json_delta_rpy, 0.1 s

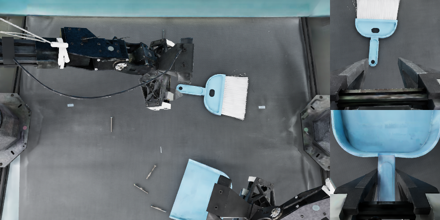R -196 -179 69, 7 18 -98, 95 -33 1, 23. L 91 -35 149, 5 -58 -81, -99 5 -10, 45. Camera -171 -11 815, 28 1 -96, 1 -100 -1

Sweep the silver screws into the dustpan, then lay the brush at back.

{"right": {"position": {"x": -0.4, "y": 0.1, "z": -1.5}, "grip": 0.00}, "left": {"position": {"x": 5.5, "y": -7.0, "z": -18.0}, "rotation": {"roll": 2.4, "pitch": 0.9, "yaw": -1.1}, "grip": 0.71}}
